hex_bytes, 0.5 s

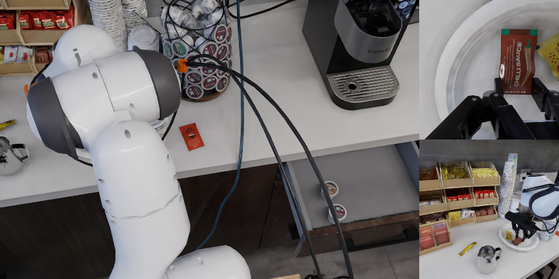R -311 1091 751, 0 100 0, -45 0 89, 39. Camera 1107, 0 83 55, 100 0 0

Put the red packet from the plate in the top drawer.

80080A5B8800800800FEC
